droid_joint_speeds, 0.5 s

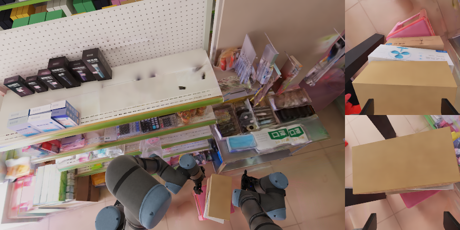R joints -76 -117 -130 -33 108 -85, 404 -248 -377, -23 26 -94, 97 16 -19, 88. L joints -103 -119 -134 -18 68 -115, 353 -23 -378, -10 -36 -93, 97 17 -17, 88. Camera 190 -21 868, 37 26 -89, 43 -90 -9

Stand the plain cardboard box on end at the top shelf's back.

[0.01, -0.05, 0.01, 0.02, -0.01, -0.05, 0.00, -0.01, -0.07, 0.00, 0.09, -0.03, -0.08, 0.00]
